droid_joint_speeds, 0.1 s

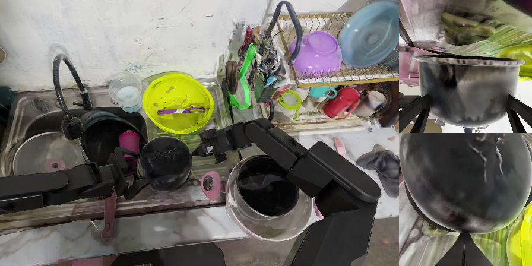R joints -49 46 64 -85 -9 58 -12, 409 -144 76, 0 79 -61, 92 24 32, 0. L joints 71 -39 -111 111 -108 -9 6, 369 5 108, 28 -81 -52, 92 37 -9, 87. Camera 119 -74 823, 43 -12 -89, -14 -99 7

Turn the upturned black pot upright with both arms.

[-0.02, 0.02, -0.07, -0.21, -0.24, 0.00, 0.30, 1.00, -0.12, -0.10, 0.14, -0.14, 0.39, 0.36, -0.18, 0.14]
